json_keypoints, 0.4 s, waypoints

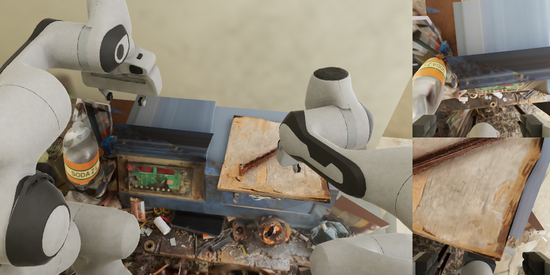R 263 -212 350, -3 -8 -100, 34 -94 7, 78. L 330 291 462, 1 1 -100, -10 -100 -1, 77. Camera -385 -14 1090, 69 9 -72, 13 -99 0
{"right": {"points": [266.4, -202.7, 469.8, 246.8, -166.3, 347.0, 279.8, -258.3, 353.5]}, "left": {"points": [328.4, 289.5, 582.4, 325.1, 242.2, 461.9, 334.5, 339.1, 462.9]}}

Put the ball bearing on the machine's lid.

{"right": {"points": [188.8, -57.1, 462.7, 154.4, -46.5, 338.2, 232.2, -104.8, 350.3]}, "left": {"points": [321.1, 225.9, 725.5, 298.6, 182.5, 605.5, 343.4, 269.6, 605.6]}}
